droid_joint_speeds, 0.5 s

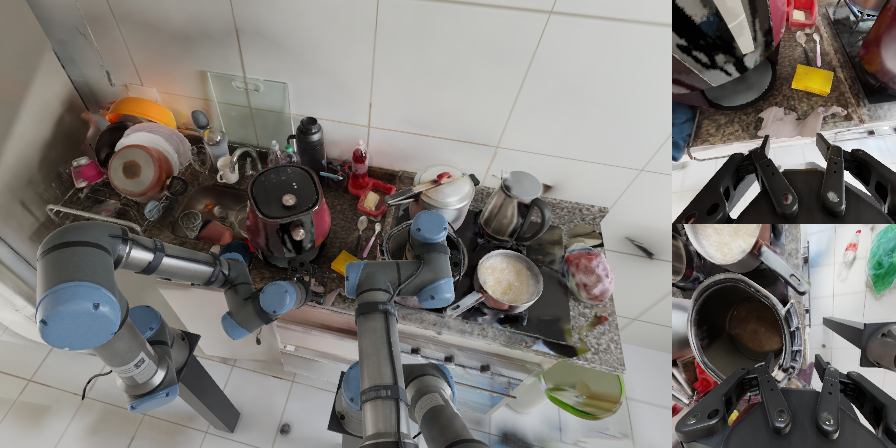R joints -75 -53 -131 -78 87 111, 296 -372 233, 14 -1 -99, -98 11 -14, 64. L joints -142 -94 -138 -16 113 -44, 258 -77 102, 53 -4 -85, -8 -100 0, 72. Camera -301 -312 1227, 59 15 -79, 25 -97 0

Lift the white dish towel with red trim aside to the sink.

[0.00, 0.00, 0.00, 0.00, 0.00, 0.00, 0.27, 0.12, -0.36, -0.03, 0.43, -0.05, 0.12, 0.17]
